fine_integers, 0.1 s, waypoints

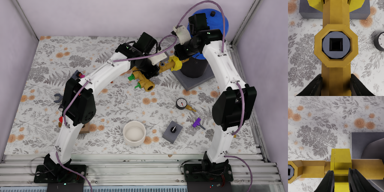R 466 -183 233, 47 28 -84, 52 -86 0, 17. L 413 -86 164, 26 -50 -82, -87 -50 3, 28. Camera -161 4 956, 49 -4 -87, -1 -100 4
46572,-18259,23263,-27723,-7721,-8211,1652,41316,-8582,16439,23672,-13609,7128,2801

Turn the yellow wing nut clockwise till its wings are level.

46297,-18067,22194,-27925,-7642,-7872,1490,41603,-9577,16808,23383,-13640,7642,0
